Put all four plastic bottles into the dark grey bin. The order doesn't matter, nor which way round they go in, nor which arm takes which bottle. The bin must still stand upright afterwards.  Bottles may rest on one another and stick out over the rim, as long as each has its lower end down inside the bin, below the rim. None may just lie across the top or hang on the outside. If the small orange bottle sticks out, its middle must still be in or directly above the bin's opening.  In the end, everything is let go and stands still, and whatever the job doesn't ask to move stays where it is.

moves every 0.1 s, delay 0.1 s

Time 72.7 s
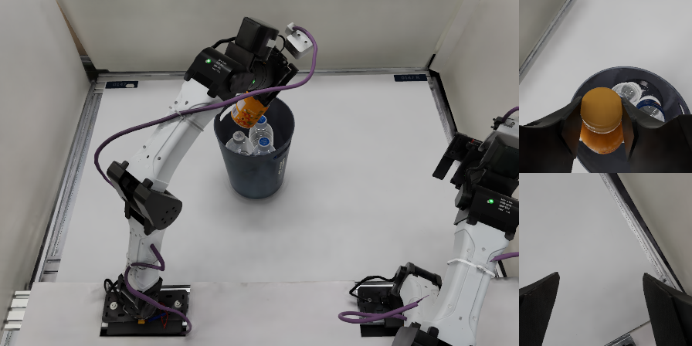C559 R613678353539554574589500453085 L509664399540566563564529429039

L507560497485515505490
L507552498487513503490
L505548500489512501490
L504540499491510501490
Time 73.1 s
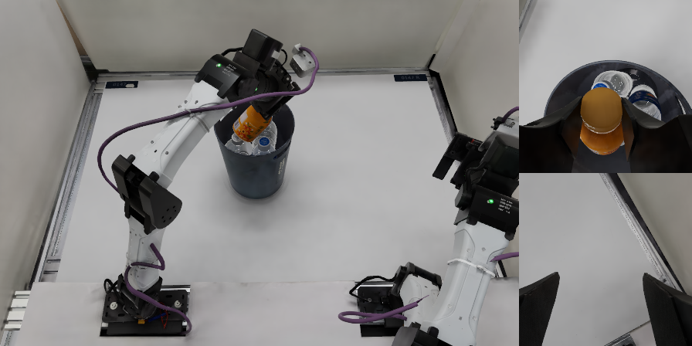C559 R613678353539554574589500453085 L511675397545573552555523420039

L500539498490509502490
L499537498490507503490
L499539498490506503490
L499538498491505504490
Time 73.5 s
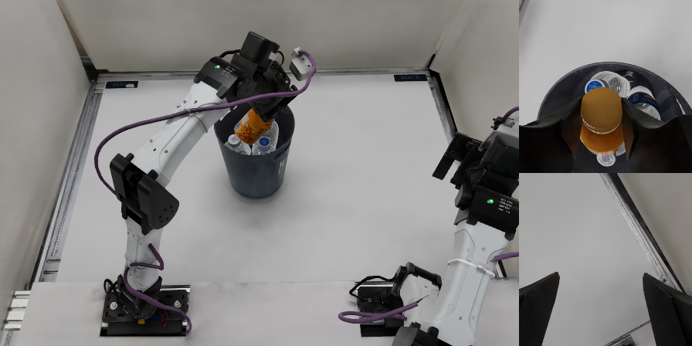C559 R613678353539554574589500453085 L511676397548573548552521417039

L499537499492504504490
L499527501494504503490
L499523502495503503490
L499522502495503502490
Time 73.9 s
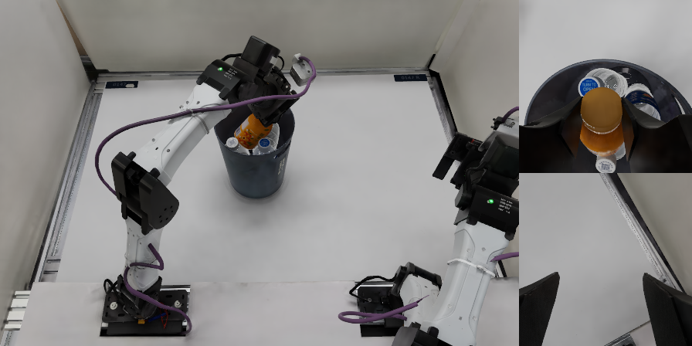C559 R613678353539554574589500453085 L511680396548575545551519416039

L499523502495503502490
L499522502495503503490
L499520502496502503490
L500514502497501502490
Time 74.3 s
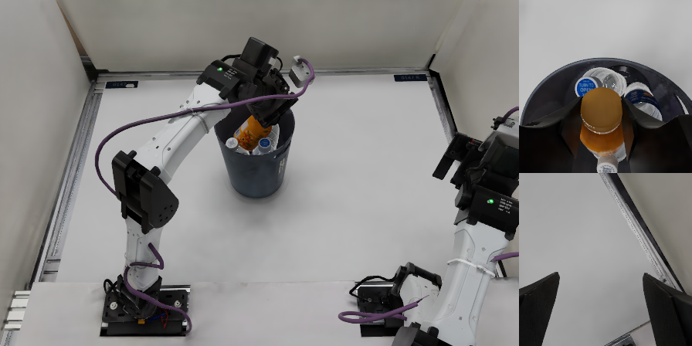C559 R613678353539554574589500453085 L511683396548577542549517414039

L500508500
L499506500
L499506500
L499506500
